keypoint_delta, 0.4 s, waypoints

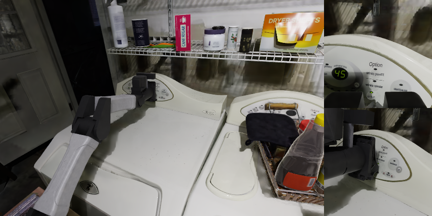R -69 438 877, 33 20 92, 94 0 -34, 4. Camera 504, -3 51 86, 100 7 0

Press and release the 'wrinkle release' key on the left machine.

R484442457455504515544504483
